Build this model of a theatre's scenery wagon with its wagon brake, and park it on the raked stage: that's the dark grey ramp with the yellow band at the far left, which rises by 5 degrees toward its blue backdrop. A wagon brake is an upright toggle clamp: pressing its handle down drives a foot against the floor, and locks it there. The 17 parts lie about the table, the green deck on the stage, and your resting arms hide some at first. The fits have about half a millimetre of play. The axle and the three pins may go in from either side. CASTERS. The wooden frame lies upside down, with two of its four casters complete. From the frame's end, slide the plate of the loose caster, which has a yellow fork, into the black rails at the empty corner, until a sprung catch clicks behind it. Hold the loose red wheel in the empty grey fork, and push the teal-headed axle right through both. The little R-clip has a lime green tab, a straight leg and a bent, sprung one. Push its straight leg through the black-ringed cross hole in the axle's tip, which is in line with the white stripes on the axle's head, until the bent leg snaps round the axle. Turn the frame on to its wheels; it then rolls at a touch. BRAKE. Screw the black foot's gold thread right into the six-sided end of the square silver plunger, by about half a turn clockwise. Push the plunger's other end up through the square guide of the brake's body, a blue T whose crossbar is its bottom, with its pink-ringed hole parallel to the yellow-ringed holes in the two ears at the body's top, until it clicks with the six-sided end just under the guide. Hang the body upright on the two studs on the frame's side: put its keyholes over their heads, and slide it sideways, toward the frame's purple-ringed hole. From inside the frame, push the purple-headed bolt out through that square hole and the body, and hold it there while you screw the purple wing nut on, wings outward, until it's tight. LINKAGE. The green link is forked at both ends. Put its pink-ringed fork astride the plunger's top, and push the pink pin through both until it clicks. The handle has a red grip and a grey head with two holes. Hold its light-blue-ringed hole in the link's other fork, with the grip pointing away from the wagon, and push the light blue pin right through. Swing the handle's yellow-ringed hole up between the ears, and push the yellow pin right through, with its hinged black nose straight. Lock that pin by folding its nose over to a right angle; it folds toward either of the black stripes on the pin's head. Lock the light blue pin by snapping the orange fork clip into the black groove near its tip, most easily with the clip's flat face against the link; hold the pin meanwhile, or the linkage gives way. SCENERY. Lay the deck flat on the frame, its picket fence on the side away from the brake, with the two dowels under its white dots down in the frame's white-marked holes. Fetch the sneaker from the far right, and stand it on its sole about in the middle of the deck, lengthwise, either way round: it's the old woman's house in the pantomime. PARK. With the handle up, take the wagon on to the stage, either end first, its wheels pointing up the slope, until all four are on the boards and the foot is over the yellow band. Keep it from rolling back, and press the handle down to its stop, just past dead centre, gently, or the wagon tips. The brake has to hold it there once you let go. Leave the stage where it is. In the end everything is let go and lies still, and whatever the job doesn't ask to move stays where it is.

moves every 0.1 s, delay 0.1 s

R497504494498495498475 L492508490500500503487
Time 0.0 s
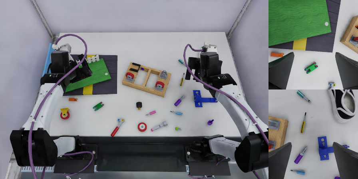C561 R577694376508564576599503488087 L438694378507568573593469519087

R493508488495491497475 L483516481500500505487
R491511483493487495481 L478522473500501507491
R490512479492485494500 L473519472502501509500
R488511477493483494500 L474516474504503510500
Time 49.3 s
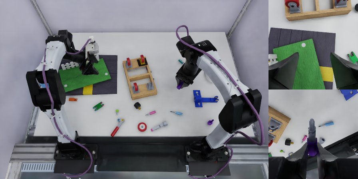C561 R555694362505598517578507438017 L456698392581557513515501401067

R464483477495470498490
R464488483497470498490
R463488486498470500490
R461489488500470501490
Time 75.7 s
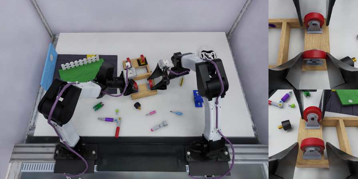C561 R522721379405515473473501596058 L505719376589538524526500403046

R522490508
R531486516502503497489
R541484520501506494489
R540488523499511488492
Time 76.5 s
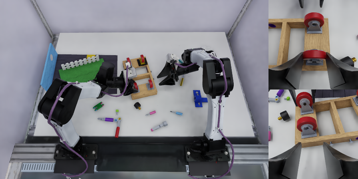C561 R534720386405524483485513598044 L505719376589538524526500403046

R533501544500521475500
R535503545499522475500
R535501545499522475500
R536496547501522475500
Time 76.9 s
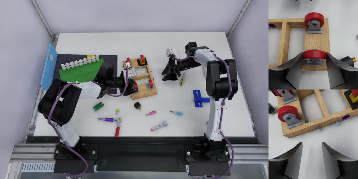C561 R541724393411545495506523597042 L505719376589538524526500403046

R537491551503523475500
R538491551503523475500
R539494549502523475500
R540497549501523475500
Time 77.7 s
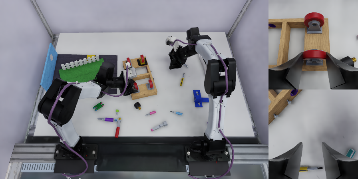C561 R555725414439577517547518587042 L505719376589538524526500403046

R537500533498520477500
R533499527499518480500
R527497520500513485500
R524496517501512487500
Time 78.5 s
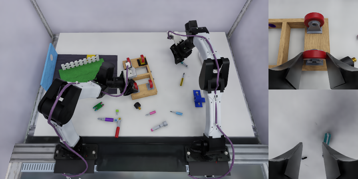C561 R564727423462590522567511573042 L505719376589538524526500403046

R517493517503508489500
R516492518503507489500
R514493513503506491500
R512491510504504493500
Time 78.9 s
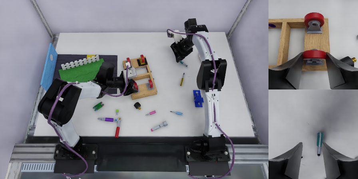C561 R566728426467592522571508570042 L505719376589538524526500403046

R510491508504503494500
R509491509505503494500
R509490510505503495500
R508490511506503495500
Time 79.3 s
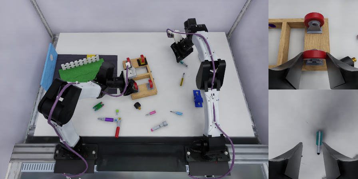C561 R567728425470593521572508569042 L505719376589538524526500403046

R507490511506502496500
R505491510506501497500
R503491509505501498500
R501491508505500499500
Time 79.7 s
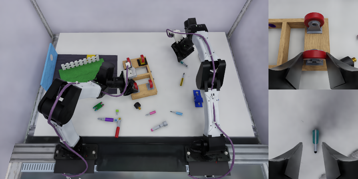C561 R569728427474594523573503568042 L505719376589538524526500403046

R500492505503500500500
R499493503
R498494501
R498496500
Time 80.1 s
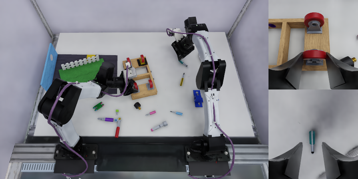C561 R569726428474593526573501568042 L505719376589538524526500403046

R499499498
R499500497
R499501497
R499502496
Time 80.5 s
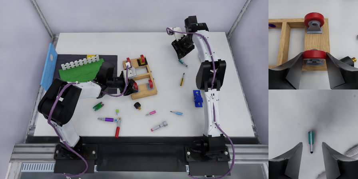C561 R569725429474593527573500568042 L505719376589538524526500403046

R499502496
R499502497
R499502498
R499501499
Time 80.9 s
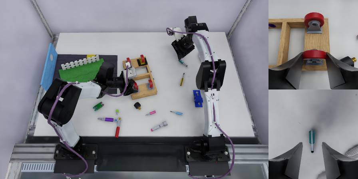C561 R569725428474593526573501568042 L505719376589538524526500403046

R499501499
hold
hold
hold
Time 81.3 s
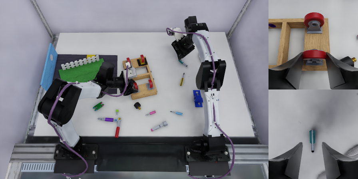C561 R569725428474593526573501568042 L505719376589538524526500403046

R499509501501499501500
R499515501
R499519501
R499513505503498500500
R499503509506498500500
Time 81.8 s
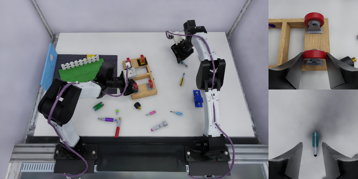C561 R569732426474594522573504568042 L505719376589538524526500403046

R499500509506498500500
R500502506505499500500
R500501506504499500500
R500502506504499500500
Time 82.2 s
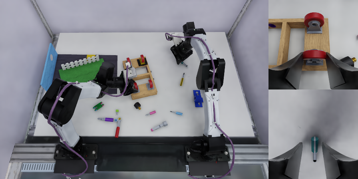C561 R569735427474594523573504568042 L505719376589538524526500403046

R500501506504499500500
R500501505504499500500
R500500503503499500500
R500499503503499500500
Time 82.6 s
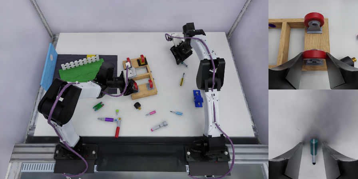C561 R568736427473593525573503568042 L505719376589538524526500403046

R500499503
R500499502
R501499502
hold
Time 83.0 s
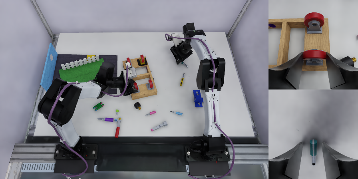C561 R568736428473593526573502568042 L505719376589538524526500403046

hold
hold
hold
hold
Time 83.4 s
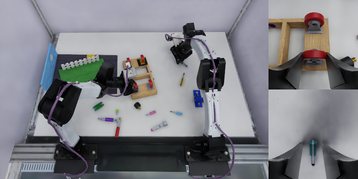C561 R568736428473593527573501569042 L505719376589538524526500403046

hold
R501498499
R502497499499499499500
R502497499
R502497499
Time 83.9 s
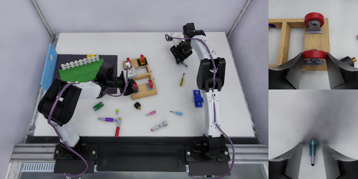C561 R568736428473593527572501569042 L505719376589538524526500403046

R501497499
R501497500
R501497501
R501498501
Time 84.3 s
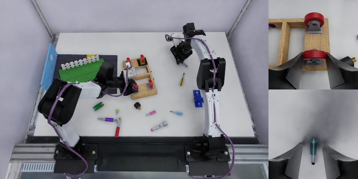C561 R569734428473593526571501570042 L505719376589538524526500403046

R501502500
R501506498
R501505499
R501505499
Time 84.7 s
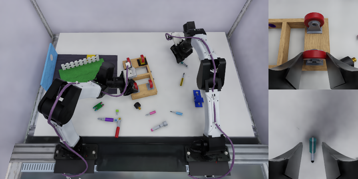C561 R569733428473593526571501570042 L505719376589538524526500403046

R501505500
R501505500
R501505500
R501505500
R501505500
R501504500
R501504500
R501503500
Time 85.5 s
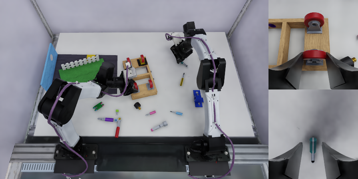C561 R569734428473593526571501570042 L505719376589538524526500403046

hold
hold
hold
R500500501501501500465
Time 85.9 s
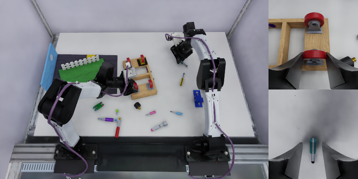C561 R569734428473593526572501570042 L505719376589538524526500403046

R500501501501501500465
R500501500500500500475
R500501499499500500494
R500501498499500500494
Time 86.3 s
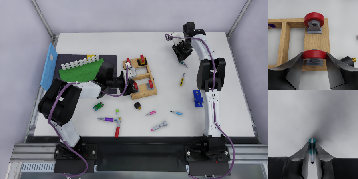C561 R569734428473593526572501570013 L505719376589538524526500403046

R500501499500500500494
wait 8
R499487494499503500490
R499474489499505501490
R496473484499513501490
R493472479499520501490
R490471480500525501490
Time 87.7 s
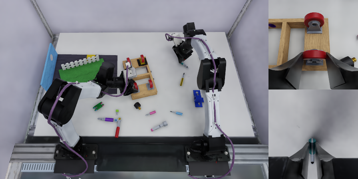C561 R569734423476594523577504564013 L505719376589538524526500403046

R486469488504528501490
R485470492506529501490
R487473491505531501490
R489475491505531501490
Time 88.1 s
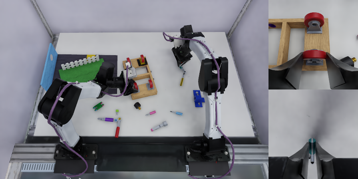C561 R566732417482595526589504546013 L505719376589538524526500403046

R489475492505532501490
R490476491505532501490
R489475491505532501490
R489476490505532501490
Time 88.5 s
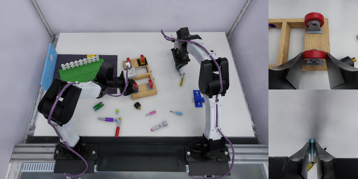C561 R563731412491595529598504521013 L505719376589538524526500403046

R490476489505532501490
R491477488505533501490
R491477487505533500490
R491478487504533500490
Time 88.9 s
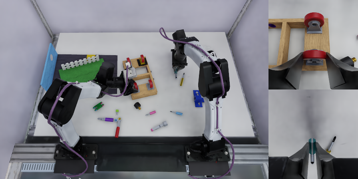C561 R559729407499595530600503493013 L505719376589538524526500403046

R491478486504533500490
R493479483502532500490
R495481479501533499490
R495481478501533499490
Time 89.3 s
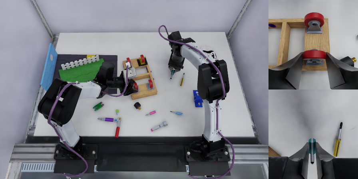C561 R555727403508595530593504463013 L505719376589538524526500403046

R495481477501533499490
R495481477501532499490
R496481477501532498490
R497481477500533498490
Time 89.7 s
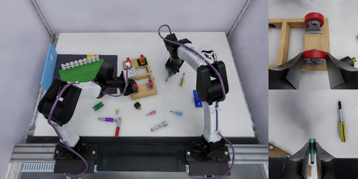C561 R552726399514596526581504441013 L505719376589538524526500403046

R497482476500533498490
R497482475500533498490
R497480477501532498490
R497479477501532498490
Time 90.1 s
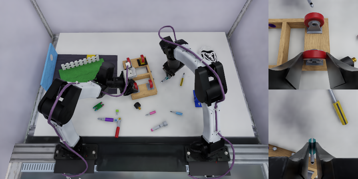C561 R549726393520596519561503421013 L505719376589538524526500403046

R498479477501531497490
R500480482501524497490
R500480485501520497490
R499479488502516497490
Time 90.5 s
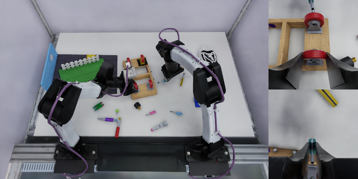C561 R546725388525596511537501407013 L505719376589538524526500403046

R498479489502514497490
R498479491502511498490
R497479494502507498490
R496479496503505498490
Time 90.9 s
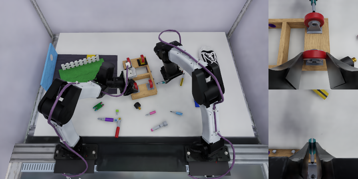C561 R545725385527596508527500404013 L505719376589538524526500403046

R494479496503503498490
R495481496502502498490
R498482496
R502483498
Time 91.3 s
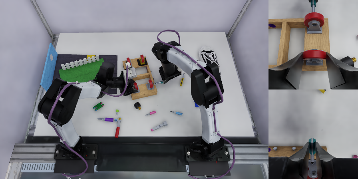C561 R542724385526596508526501403013 L505719376589538524526500403046

R503484497
R503484497
R503485497
R503486498
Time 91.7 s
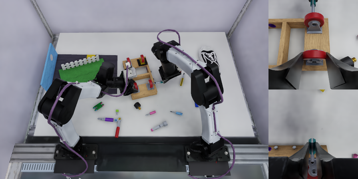C561 R542722385527596508525501403013 L505719376589538524526500403046

R503489498
R503492498
R502494500
R501497501
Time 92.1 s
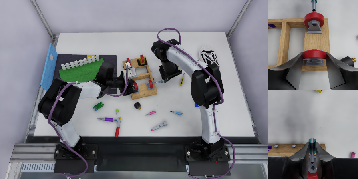C561 R543720384528595508525501403013 L505719376589538524526500403046

R500500501
R499502501
R499502501
R499502501
R499502501
R499502501
R499502501
R499502501
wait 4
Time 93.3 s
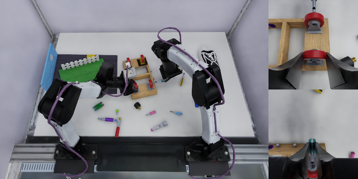C561 R543719384529595509525502403013 L505719376589538524526500403046

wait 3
R499501498
R498501497
R497501497499499501490
R496501496
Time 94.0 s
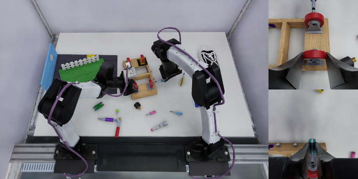C561 R543719384528595510525502403013 L505719376589538524526500403046

R497501497
R498501497
R499501497
R499501497
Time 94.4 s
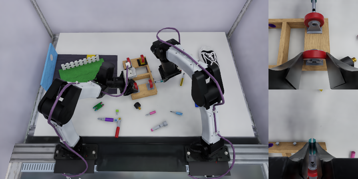C561 R542719384528595510526502403013 L505719376589538524526500403046

R499501497
R499501497
R500501497
R500501497
R500501497
R500500498
R501500498
hold
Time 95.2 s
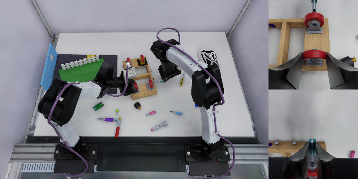C561 R542720384527596509526502403013 L505719376589538524526500403046

hold
hold
hold
hold
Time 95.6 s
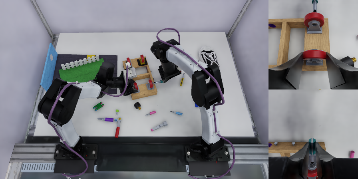C561 R542720383528596509526501403013 L505719376589538524526500403046

R500498501
R499497501
R499497501
R499497501
R499497501
R499497501
R499497501
R499497502
R498497502
R498498502
hold
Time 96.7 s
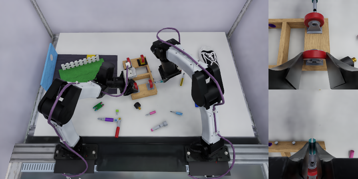C561 R542719384527596509525502403013 L505719376589538524526500403046

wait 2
R500502500
R500503500
R500503500
R500503500
R500503500
R500503500
R500503500
R500503500
R500503500
R501503500
R501503500
R501503499
R501503499
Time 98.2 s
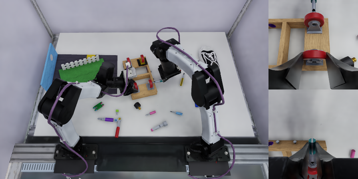C561 R541719384527596510525503403013 L505719376589538524526500403046

R501503498
R501502499
R501502499
hold
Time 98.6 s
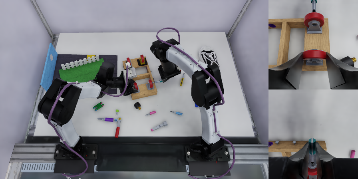C561 R541719384527596509525502403013 L505719376589538524526500403046

hold
R500501499
R499501499
R498501498
R497501498
R496501498
R496501498
R496501499
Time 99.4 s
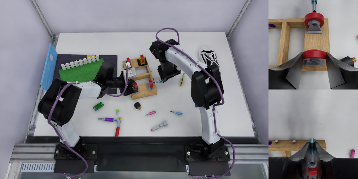C561 R540719383527596510526502403013 L505719376589538524526500403046

R496501499
R495501499
R495500499
R494500499 L500499500
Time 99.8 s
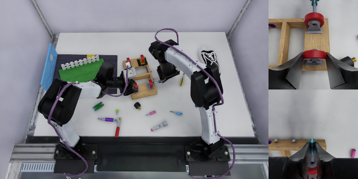C561 R540720383527596509525502403013 L505719376589538524526500403046

R493500499
R491500498
R490500498 L501499500501501499490
R490500499
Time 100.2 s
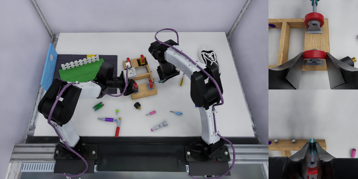C561 R540720383528596509524503403013 L505719376589538524526500403046

R490500499
R490500499
R491501499
R491501499
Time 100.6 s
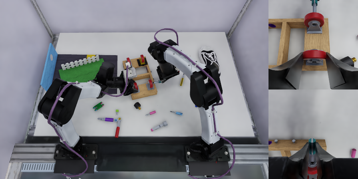C561 R539719383529595510525502403013 L505719376589538524526500403046

R492501499
R496500499
hold
hold
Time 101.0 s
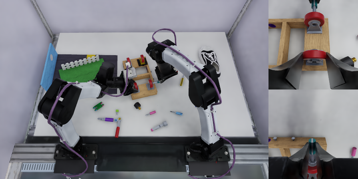C561 R538719383529595510525502403013 L505719376589538524526500403046

hold
R497500499499500502490 L501498500
R496500499 L502497500
R495500499500500503490 L503496500
R494500499500500503490 L503495500502502498490
R492500499500499503490 L503495500
R491500498500500503490 L503496500
R489500498500500503490 L503495500
R487500497500500503490 L503495500
R486500497500499503490 L503495500
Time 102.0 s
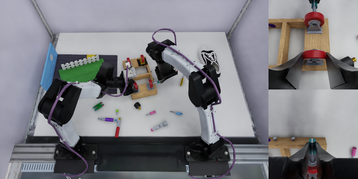C561 R538719383529595509525502403013 L505719376589538524526500403046

R484500497500499503490 L503496500
R482500497500499503490 L503496500
R481500496500498504490 L503496500
R479500496500498504490 L503496500
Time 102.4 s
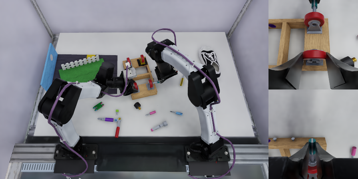C561 R537719383530595508524501403013 L504719376590538524525500403046

R477501496500498505490 L503496500
R476501495500498505490 L503496500
R484500496501499503490 L502496500
R489500498 L502496500
